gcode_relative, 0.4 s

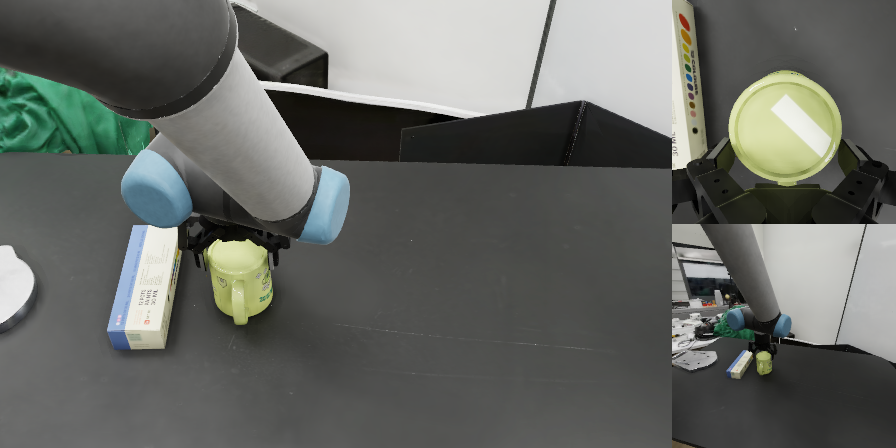R 581 -40 91, 0 0 -100, 7 -100 0, 85. Camera -76 -201 821, 71 3 -70, 4 -100 0

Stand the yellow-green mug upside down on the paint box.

G91 G1 X2.0 Y-0.1 Z-2.7 A0.0 B0.0 C0.0 S84.9
